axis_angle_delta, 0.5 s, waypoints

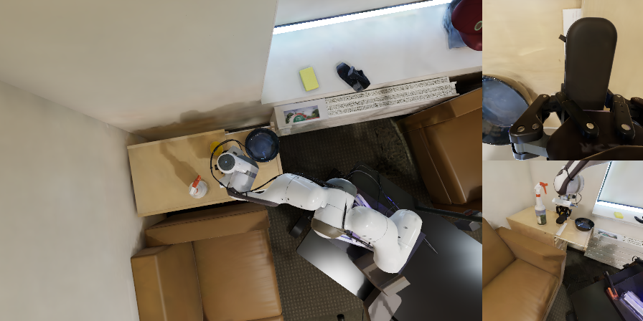R 730 145 58, 2 1 -100, 70 71 2, 62. Camera 624 148 1579, 5 -4 -100, -81 -58 -2

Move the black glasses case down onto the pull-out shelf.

position: -1.2 -0.1 0.0; rotation: -0.09 0.79 -0.61 1.2; gripper: 2.2
